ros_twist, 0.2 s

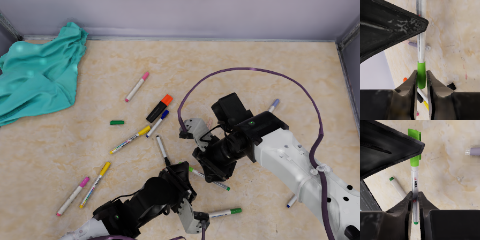R 266 -86 77, -17 53 -83, 81 -41 -43, 9. L 283 -26 73, 48 -69 -54, -53 26 -80, 11. Camera 163 -17 747, 36 1 -93, 1 -100 -1

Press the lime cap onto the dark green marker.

right_twist: {linear: {x: 0.001, y: -0.005, z: 0.000}, angular: {x: -0.01, y: 0.00, z: -0.02}}
right_gripper: {position: 0.000}
left_twist: {linear: {x: 0.000, y: -0.006, z: 0.002}, angular: {x: 0.00, y: 0.00, z: 0.00}}
left_gripper: {position: 0.000}
